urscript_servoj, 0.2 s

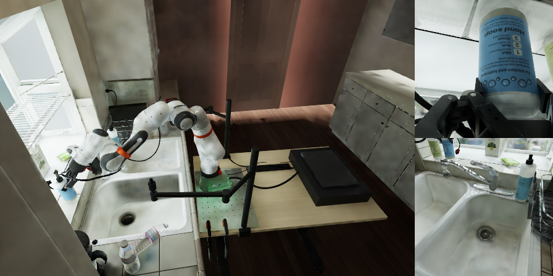R joints 27 18 -7 -101 4 163 -3, 752 275 206, 65 23 -72, -33 94 0, 59. Camera 128 1158 1090, -8 -80 -59, -99 10 0
servoj([0.4736, 0.3101, -0.1292, -1.7659, 0.0652, 2.8425, -0.0441])
rq_move(84)

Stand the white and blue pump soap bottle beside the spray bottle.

servoj([0.4472, 0.3772, -0.0970, -1.7124, 0.1047, 2.9044, -0.0922])
rq_move(128)
